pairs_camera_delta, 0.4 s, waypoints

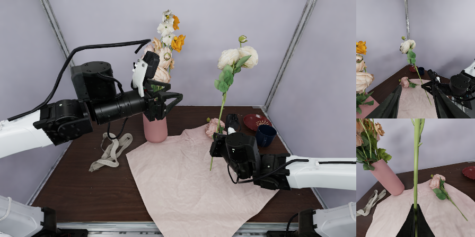R 140 63 619, -23 -41 88, 95 10 30, 4. L -16 -70 443, 84 -30 44, 53 56 -64, 57. Camera 667, 1 -77 -64

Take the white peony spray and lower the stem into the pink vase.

R: position x=-36 y=-59 z=-43 rotation rx=+21.4 ry=-12.0 rz=-5.0 grip=-4 | L: position x=-7 y=-22 z=-19 rotation rx=+2.3 ry=+2.4 rz=-4.1 grip=+1
